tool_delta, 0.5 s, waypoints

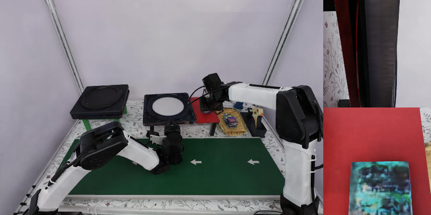R 221 522 682, -2 78 63, 100 1 3, 49. L 28 532 564, -5 -1 100, 2 -100 -1, 41. Camera 667, -1 60 80, 100 2 0

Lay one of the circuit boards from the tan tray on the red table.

R497500503499500500493 L501501500500500500501
